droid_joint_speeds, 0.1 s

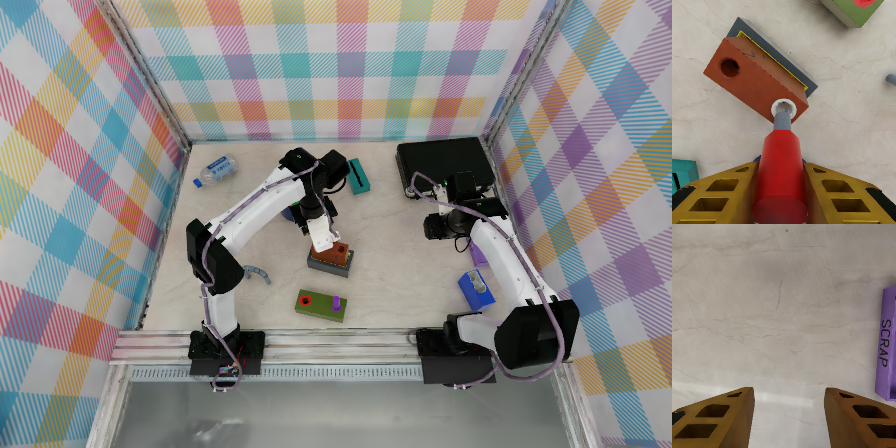R joints 7 69 59 -58 0 0, 269 -270 169, 37 5 -93, 12 -99 0, 39. L joints -45 109 111 -91 0 113, 255 59 210, 2 -2 -100, -38 93 -2, 23. Camera -172 1 967, 50 1 -87, -1 -100 -1

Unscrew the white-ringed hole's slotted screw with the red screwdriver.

[0.00, 0.00, 0.00, 0.00, 0.00, 0.00, 0.57, 0.03, 0.06, 0.02, -0.02, 0.02, 0.02, 1.00]
